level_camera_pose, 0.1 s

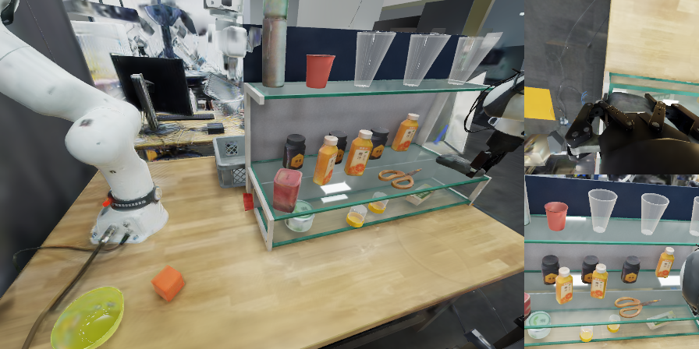R 808 397 634, -7 100 3, -92 -5 -40, 82. Camera 537, 1 55 84, 100 -3 0
R702599409493600503408495460082

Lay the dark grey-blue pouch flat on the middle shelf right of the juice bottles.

R702598407493600503408495461089
